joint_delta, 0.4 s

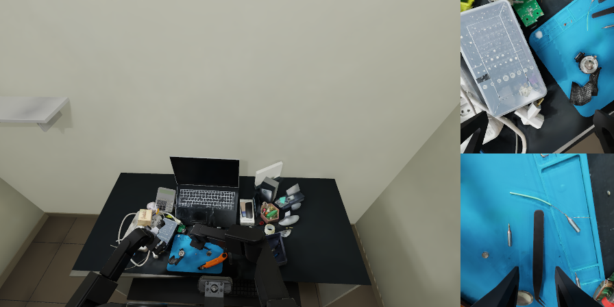R joints -60 -10 99 -55 -67 -2 72, 408 145 28, 0 0 -100, 94 -35 0, 32. L joints 11 -56 -17 99 57 -19 -72, 378 354 131, 27 -20 -94, -60 -80 0, 99. Camera -55 -61 1257, 69 5 -72, 5 -100 -2

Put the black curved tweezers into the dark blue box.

R510492510522507500486501
